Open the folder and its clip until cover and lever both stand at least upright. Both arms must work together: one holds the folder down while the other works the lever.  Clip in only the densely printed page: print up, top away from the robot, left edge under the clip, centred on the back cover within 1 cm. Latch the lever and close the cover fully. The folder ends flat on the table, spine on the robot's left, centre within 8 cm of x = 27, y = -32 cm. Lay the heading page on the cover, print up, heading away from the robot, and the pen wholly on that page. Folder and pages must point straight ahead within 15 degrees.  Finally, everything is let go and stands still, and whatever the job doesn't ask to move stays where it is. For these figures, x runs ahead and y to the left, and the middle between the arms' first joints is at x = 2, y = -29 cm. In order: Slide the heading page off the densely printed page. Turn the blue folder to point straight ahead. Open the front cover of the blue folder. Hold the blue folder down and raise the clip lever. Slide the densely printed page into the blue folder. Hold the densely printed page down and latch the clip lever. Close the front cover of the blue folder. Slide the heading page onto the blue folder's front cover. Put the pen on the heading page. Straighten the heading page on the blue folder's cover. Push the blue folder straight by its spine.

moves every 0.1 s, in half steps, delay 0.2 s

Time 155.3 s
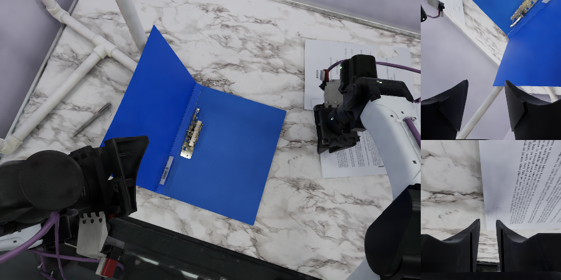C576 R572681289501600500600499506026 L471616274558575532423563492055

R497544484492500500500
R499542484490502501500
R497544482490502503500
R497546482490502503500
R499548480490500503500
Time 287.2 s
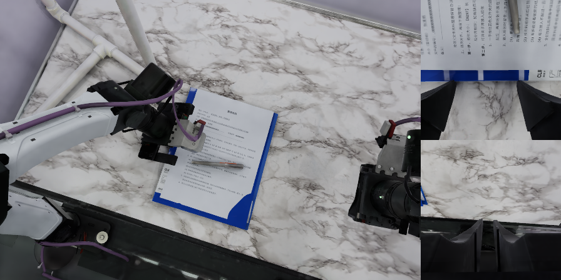C576 R573650251504599515598499482019 L478682293548586486472500404090

L454476494498488506500
L438454493498474506500
L429434492502462506500
L423424482500452508500
L418430470497446510500
L416440458491442514500
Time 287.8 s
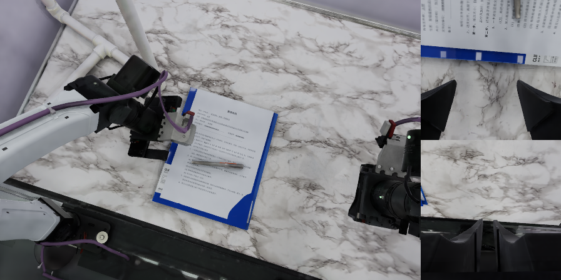C576 R573650251504599515598499482019 L471671295550586495485503401090

L415446452487440517500
L417446448487438517500
L419442450487436515500
L424434458491436513500
L430426464495436512500
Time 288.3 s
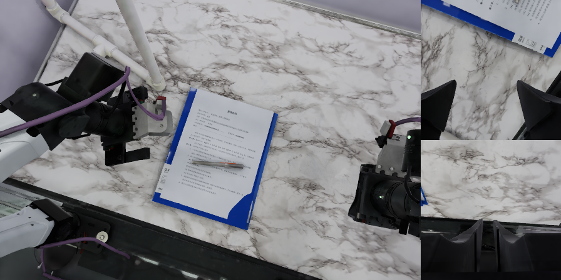C576 R573650251504599515598499482019 L459658289546589508516500401090

L440434471497444510500
L449450475497452510500
L461474482494466508500
L471490489496476508500
L482496497498484506500
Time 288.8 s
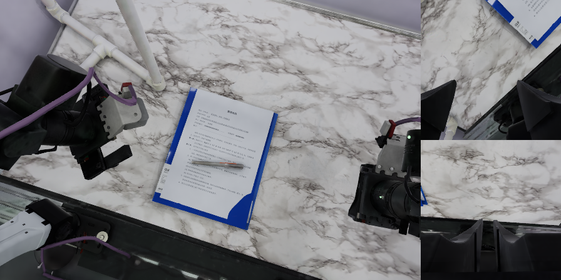C576 R573650251504599515598499482019 L450645284539590518543500410090

L488496501502488504500
L492496504504492502500
L494494506504492502500
L496494506504494500500
L498494506
